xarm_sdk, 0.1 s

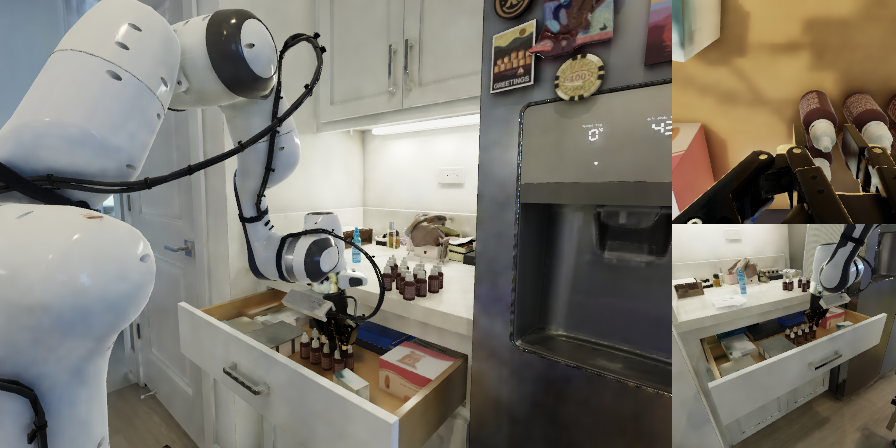R 584 -78 -130, 15 -6 -99, 39 92 0, 31. Camera -183 -369 278, 93 36 -12, 36 -93 0
arm.set_servo_cartesian([584.3, -78.0, -129.9, 179.9, 9.6, 157.2])
arm.set_gripper_position(303)

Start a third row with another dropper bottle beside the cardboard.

arm.set_servo_cartesian([582.8, -77.8, -125.2, 179.9, 9.6, 157.1])
arm.set_gripper_position(307)
